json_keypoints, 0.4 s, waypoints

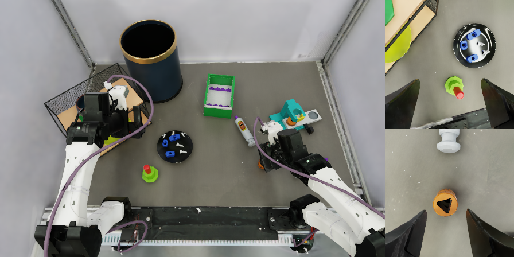R 208 -219 80, 58 27 -77, 43 -90 0, 56. L 259 266 224, 64 -23 -74, -17 -97 16, 88. Camera -157 31 965, 48 3 -87, 1 -100 -3
{"right": {"points": [138.6, -251.2, 172.7, 191.3, -184.3, 79.9, 223.9, -253.5, 80.1]}, "left": {"points": [182.6, 294.0, 312.1, 250.0, 213.8, 232.5, 267.9, 318.5, 215.1]}}

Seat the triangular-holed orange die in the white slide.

{"right": {"points": [140.7, -247.7, 155.7, 195.9, -180.9, 64.5, 227.4, -249.7, 64.5]}}
